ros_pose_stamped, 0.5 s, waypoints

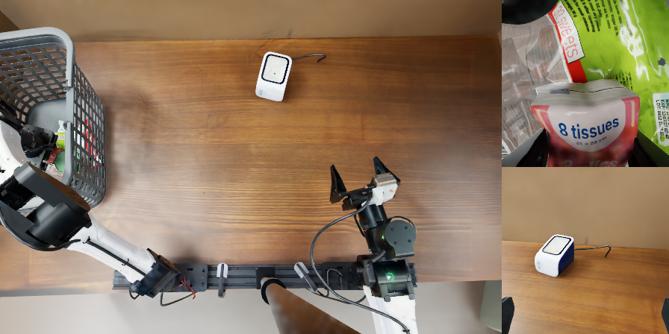R 244 -212 192, 98 18 -4, 18 -98 -3, 104. L 321 581 94, 13 18 -98, 96 -26 8, 51. Camera 26 33 893, 30 0 -95, -1 -100 0
right_pose: {position: {x: 0.2445, y: -0.2123, z: 0.1924}, orientation: {x: -0.718, y: -0.056, z: -0.690, w: 0.074}}
right_gripper: {position: 0.1038}
left_pose: {position: {x: 0.3214, y: 0.5808, z: 0.0936}, orientation: {x: -0.786, y: -0.609, z: -0.107, w: 0.030}}
left_gripper: {position: 0.0511}

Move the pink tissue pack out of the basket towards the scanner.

right_pose: {position: {x: 0.2445, y: -0.2123, z: 0.1924}, orientation: {x: -0.717, y: -0.056, z: -0.690, w: 0.074}}
left_pose: {position: {x: 0.3232, y: 0.5871, z: 0.1386}, orientation: {x: -0.776, y: -0.609, z: -0.159, w: 0.035}}
left_gripper: {position: 0.0463}
